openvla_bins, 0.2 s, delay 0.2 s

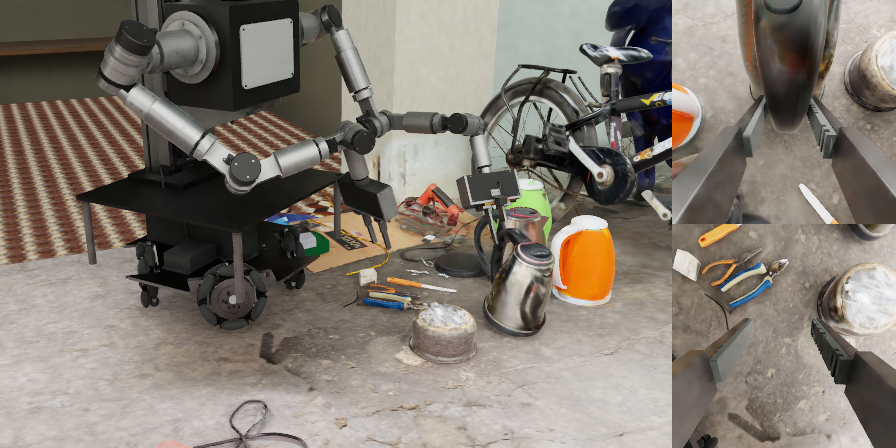R 110 43 1877, 28 82 51, 60 26 -75, 46. L 427 38 1971, 20 97 -14, -91 13 -38, 30. Base. Camera 919, 0 -94 -34

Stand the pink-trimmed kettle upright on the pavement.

128 128 128 128 128 128 129 124 131 137 128 128 128 0 128 128 128
